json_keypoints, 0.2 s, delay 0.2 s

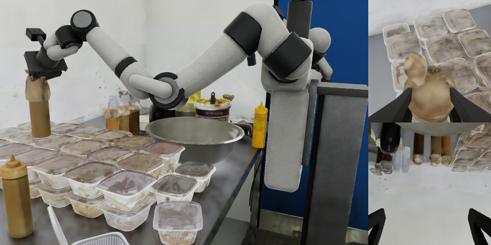R 283 -256 418, 79 -2 -62, 0 100 -2, 89. L 686 224 356, 74 -27 -61, -33 -94 1, 34. Camera -99 957 486, 38 -89 -25, -92 -40 2
{"right": {"points": [188.4, -253.7, 492.1, 282.4, -310.2, 419.0, 282.9, -201.3, 416.7]}, "left": {"points": [597.1, 256.1, 429.1, 677.2, 198.3, 355.7, 695.3, 249.4, 355.3]}}

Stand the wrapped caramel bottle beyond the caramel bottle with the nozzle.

{"left": {"points": [582.1, 346.9, 411.8, 674.7, 320.7, 339.4, 678.2, 340.4, 339.5]}}
